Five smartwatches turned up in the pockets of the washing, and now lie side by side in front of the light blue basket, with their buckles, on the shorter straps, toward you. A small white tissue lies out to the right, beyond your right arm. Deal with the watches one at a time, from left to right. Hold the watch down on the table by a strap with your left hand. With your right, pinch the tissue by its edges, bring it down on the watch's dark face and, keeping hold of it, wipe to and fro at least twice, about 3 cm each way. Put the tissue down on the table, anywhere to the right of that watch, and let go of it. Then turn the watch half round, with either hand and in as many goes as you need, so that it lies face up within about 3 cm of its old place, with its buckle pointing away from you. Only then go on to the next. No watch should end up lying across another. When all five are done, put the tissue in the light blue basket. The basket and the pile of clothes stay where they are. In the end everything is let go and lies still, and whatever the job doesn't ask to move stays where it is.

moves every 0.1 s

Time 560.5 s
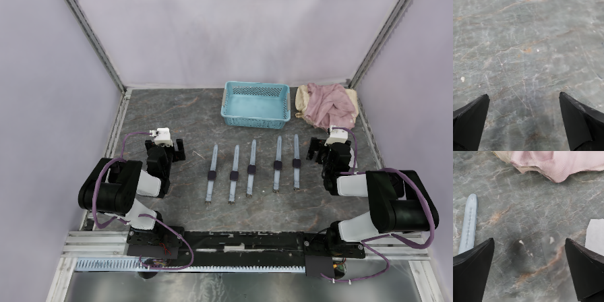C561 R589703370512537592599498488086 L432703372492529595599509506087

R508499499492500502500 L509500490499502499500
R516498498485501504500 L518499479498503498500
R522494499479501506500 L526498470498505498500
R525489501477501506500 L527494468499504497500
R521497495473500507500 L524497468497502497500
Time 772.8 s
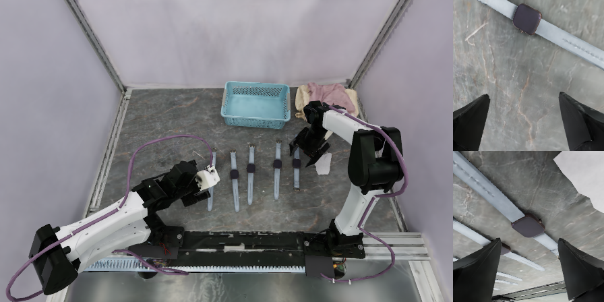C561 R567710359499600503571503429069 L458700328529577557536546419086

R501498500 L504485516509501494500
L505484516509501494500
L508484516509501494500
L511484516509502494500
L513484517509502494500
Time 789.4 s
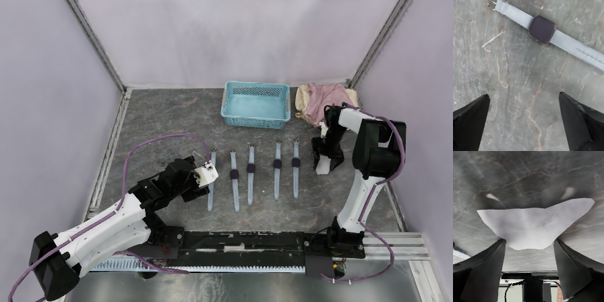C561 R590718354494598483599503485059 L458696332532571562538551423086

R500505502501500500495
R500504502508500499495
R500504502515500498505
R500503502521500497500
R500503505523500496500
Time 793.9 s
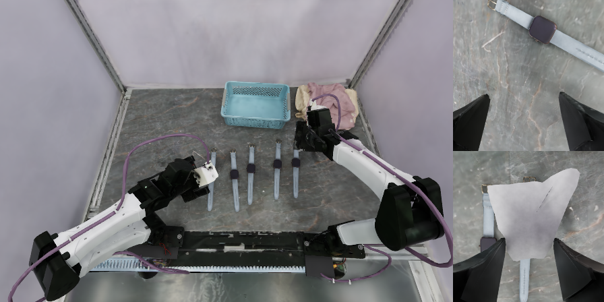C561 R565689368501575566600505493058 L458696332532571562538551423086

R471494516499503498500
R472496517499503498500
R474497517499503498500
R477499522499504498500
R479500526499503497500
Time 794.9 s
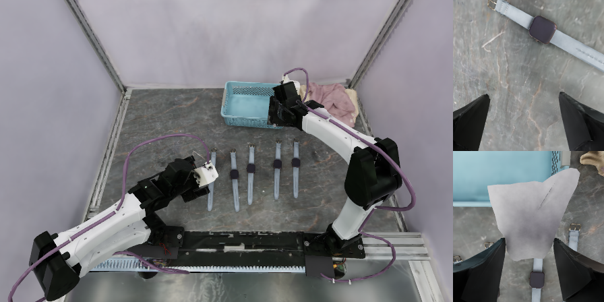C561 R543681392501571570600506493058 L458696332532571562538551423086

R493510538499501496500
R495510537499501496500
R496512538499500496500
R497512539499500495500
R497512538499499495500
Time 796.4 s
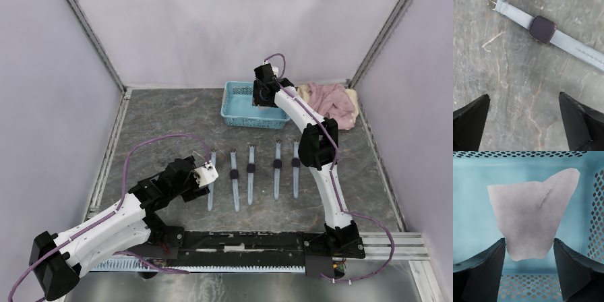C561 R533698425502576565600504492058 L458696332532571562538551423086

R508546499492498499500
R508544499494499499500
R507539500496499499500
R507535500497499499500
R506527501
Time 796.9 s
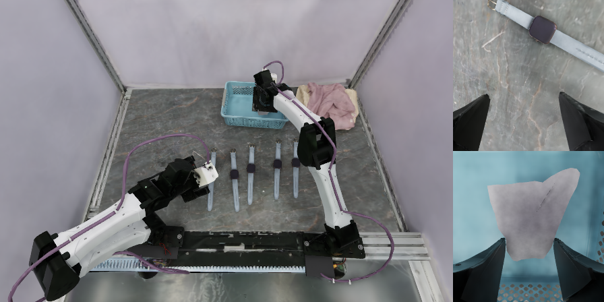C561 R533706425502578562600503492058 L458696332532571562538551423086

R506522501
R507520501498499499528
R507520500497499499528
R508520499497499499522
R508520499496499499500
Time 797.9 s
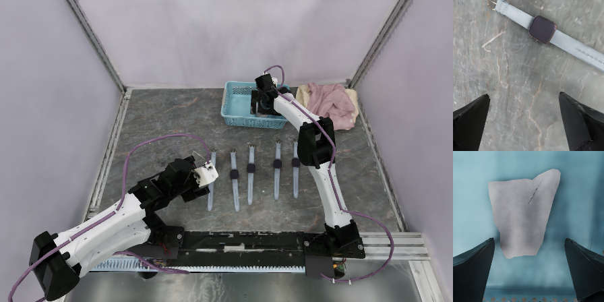C561 R535713424503580560600502493086 L458696332532571562538551423086

R498441488508500500500
R497417489512500500500
R498423495512501500500
R499423488513501500500
R501432477511501499500
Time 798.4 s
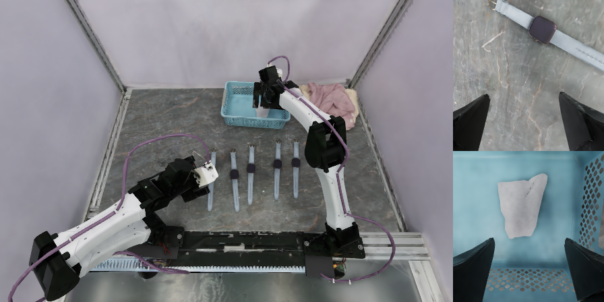C561 R537696421502576565600503493086 L458696332532571562538551423086

R504444464509501498500
R504444465510501499500
R503447470512501500500
R501456483511501501500
R501465487509501501500
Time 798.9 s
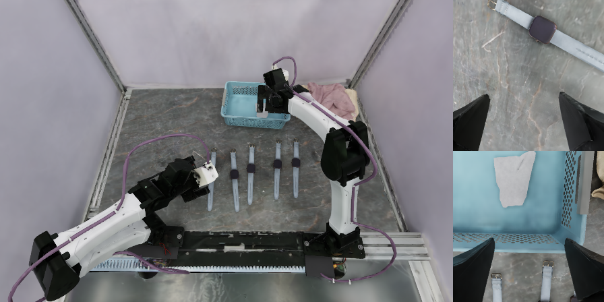C561 R539685408503573569600502494086 L458696332532571562538551423086

R501471488507501500500
R502476484505502500500
R502473485506501500500
R500470488507501501500
R500470490507501501500
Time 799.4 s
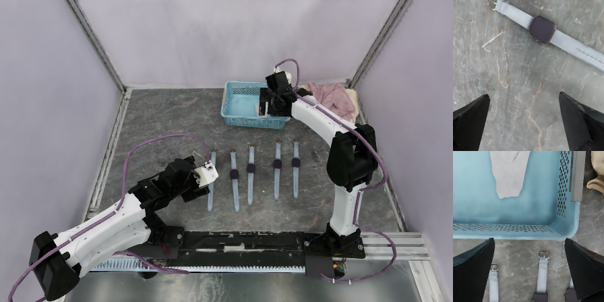C561 R541684403503573568600501494086 L458696332532571562538551423086

R499471491507502501500
R499474490506502501500
R499475489506502500500
R499476492506502501500
R499476495506502501500
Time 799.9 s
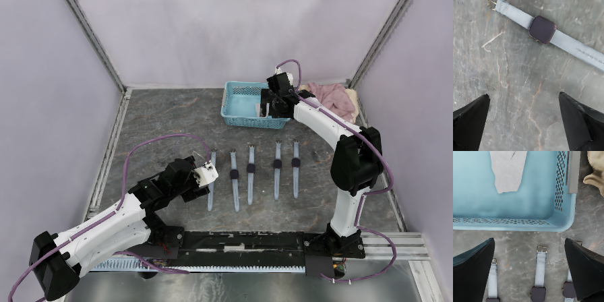C561 R541682400503572569600501495086 L458696332532571562538551423086

R499477497506502501500
R498478498506502501500
R498479498505502501500
R498478498506502501500
R498480498505502501500
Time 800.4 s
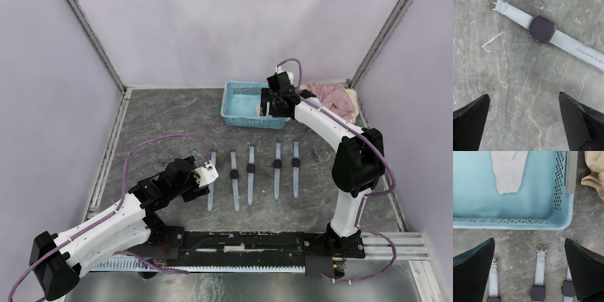C561 R541679400503571571600501494086 L458696332532571562538551423086

R499485499504502501500
R500495500
R501502501
R500505501
R500505501
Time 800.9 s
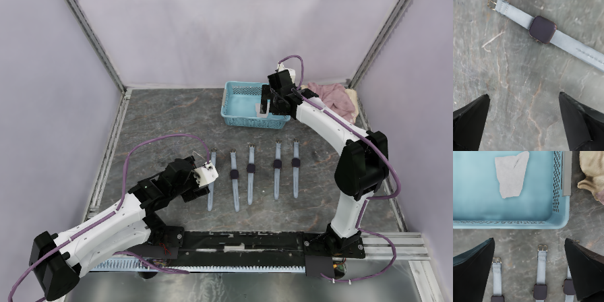C561 R541675399504568573600502493086 L458696332532571562538551423086

R500505501
R500505501
R500505501
R500505501
R500505501
R500504501
R500504501
R500504500
R500503500
hold
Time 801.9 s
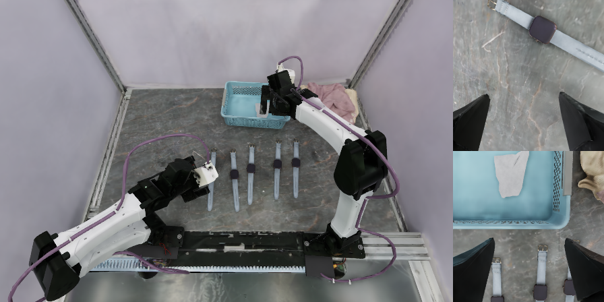C561 R541676399504568573600502493086 L458696332532571562538551423086

hold
hold
hold
hold
hold
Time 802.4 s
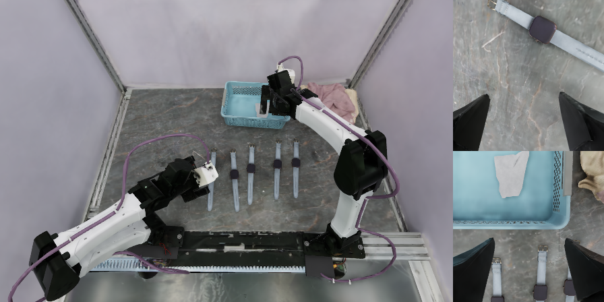C561 R541676400504568573600502493086 L458696332532571562538551423086

hold
hold
hold
hold
hold
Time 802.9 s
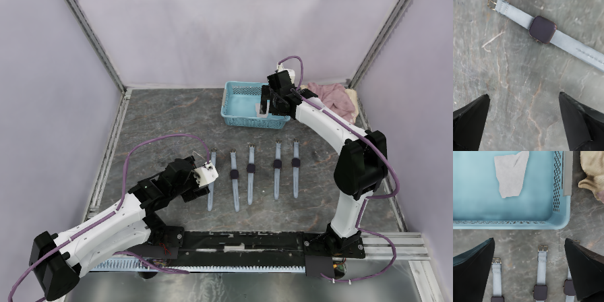C561 R541676400504568573600502493086 L458696332532571562538551423086

done
